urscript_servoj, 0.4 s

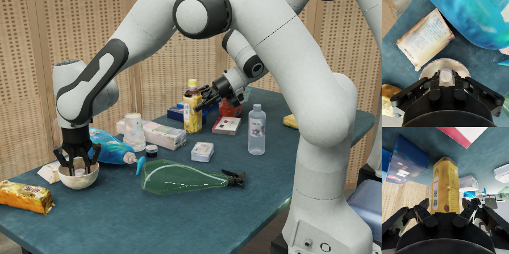R joints 14 33 -7 -114 110 131 -8, 658 -40 104, 46 76 -46, -85 52 0, 85. L joints 21 40 -2 -99 2 139 11, 633 467 37, 0 -1 -100, -62 -79 1, 30. Camera -382 1086 654, 63 -68 -38, -73 -68 0
servoj([0.2465, 0.5739, -0.1178, -1.9983, 1.9148, 2.2814, -0.1398]) # right
rq_move(0) # right
servoj([0.3670, 0.7048, -0.0388, -1.7193, 0.0319, 2.4213, 0.1926]) # left
rq_move(164) # left

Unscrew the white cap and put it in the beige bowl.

servoj([0.2501, 0.5858, -0.1186, -1.9889, 1.9200, 2.2842, -0.1492]) # right
servoj([0.3585, 0.7162, -0.0324, -1.7040, 0.0310, 2.4191, 0.1866]) # left
rq_move(255) # left
